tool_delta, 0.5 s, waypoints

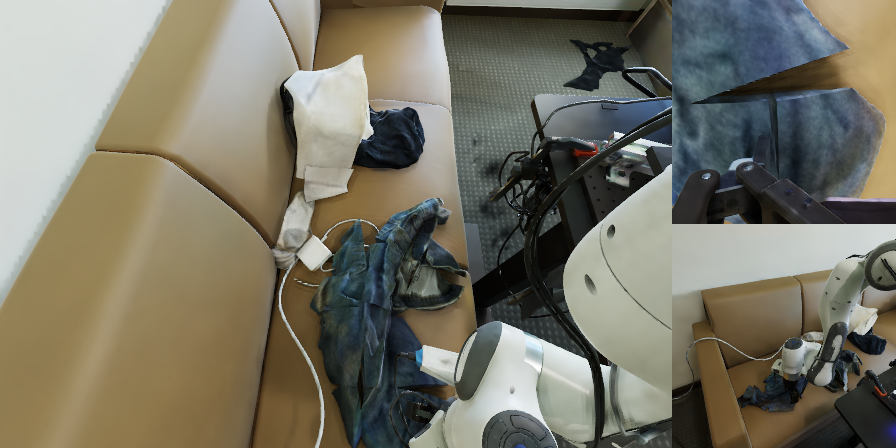R 201 715 -67, 9 100 -2, 96 -9 -26, 89. Camera 789, -1 89 45, 100 1 0

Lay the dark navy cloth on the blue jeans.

R543473376503501514501
